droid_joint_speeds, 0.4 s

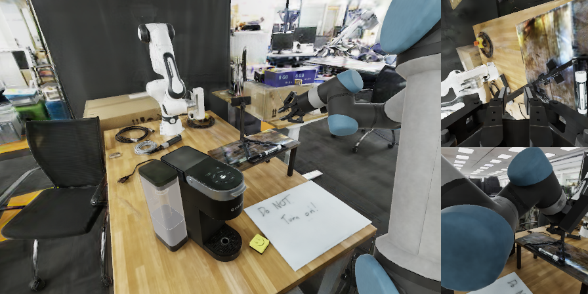R joints -229 -66 109 -175 -53 72, 651 -316 355, 81 -1 -59, -57 27 -78, 25. Camera 156 415 682, 68 -54 -49, -63 -77 -3

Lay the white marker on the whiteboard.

[0.22, 0.15, -0.44, 0.88, -0.47, -0.07, 0.71]
